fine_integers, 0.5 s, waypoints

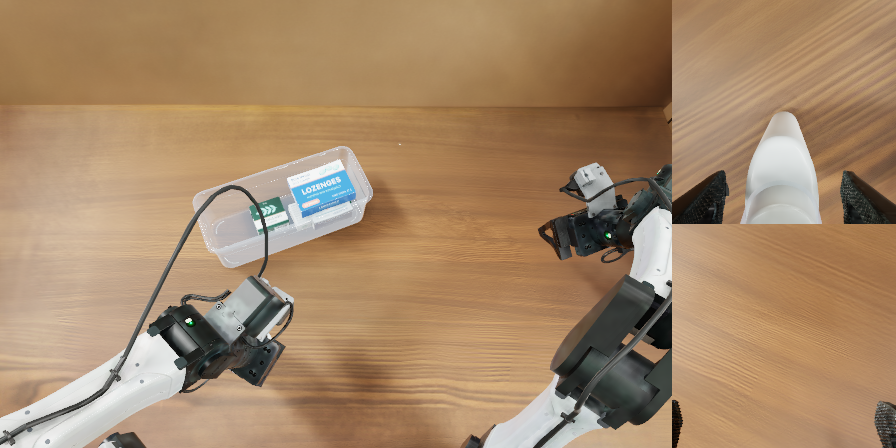R 393 -445 126, 50 23 -83, 38 -93 -2, 91. L 188 80 89, 24 -15 -96, -54 -84 0, 56. Camera -17 -37 903, 47 -1 -88, 0 -100 1
39285,-44471,12561,-28368,-5420,-8428,9126,18764,8005,8938,29153,-8515,4201,5592

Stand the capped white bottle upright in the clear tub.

39286,-44470,12562,-28375,-5424,-8442,9188,18740,8066,8624,29231,-8569,4030,3451
